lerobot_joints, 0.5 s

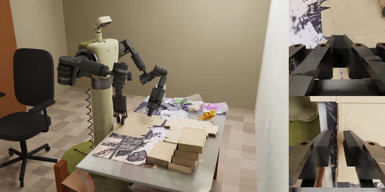R joints -12 95 -10 -101 75 82 20, 197 -101 33, 1 6 -100, 100 -2 0, 18. L joints -121 -85 144 -97 -57 74 39, 373 3 81, -11 -70 -70, -99 16 0, 0. Camera 953 -1672 864, -33 88 -34, 94 35 0
{"right_j1.pos": -12.4, "right_j2.pos": 95.3, "right_j3.pos": -9.6, "right_j4.pos": -101.3, "right_j5.pos": 75.0, "right_j6.pos": 81.5, "right_j7.pos": 19.9, "right_grip.pos": 23, "left_j1.pos": -120.6, "left_j2.pos": -84.8, "left_j3.pos": 144.3, "left_j4.pos": -96.9, "left_j5.pos": -57.3, "left_j6.pos": 73.9, "left_j7.pos": 38.7, "left_grip.pos": 0}

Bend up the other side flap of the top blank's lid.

{"right_j1.pos": -11.1, "right_j2.pos": 95.2, "right_j3.pos": -8.7, "right_j4.pos": -102.1, "right_j5.pos": 76.4, "right_j6.pos": 82.4, "right_j7.pos": 20.1, "right_grip.pos": 78, "left_j1.pos": -120.2, "left_j2.pos": -85.5, "left_j3.pos": 143.4, "left_j4.pos": -97.0, "left_j5.pos": -56.6, "left_j6.pos": 74.9, "left_j7.pos": 38.7, "left_grip.pos": 0}
